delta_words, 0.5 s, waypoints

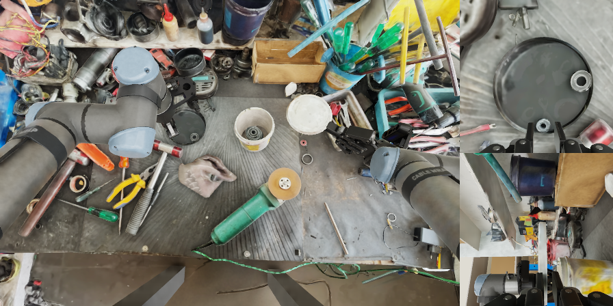R 255 648 239, -84 0 54, 0 100 -1, 13. L -173 740 280, 0 100 0, 44 0 -90, 24. Camera 793, 0 97 26, 100 0 0

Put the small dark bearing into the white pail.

R right 0 close 13 L left 2 down 36 near 1 tipaway 0 open 1
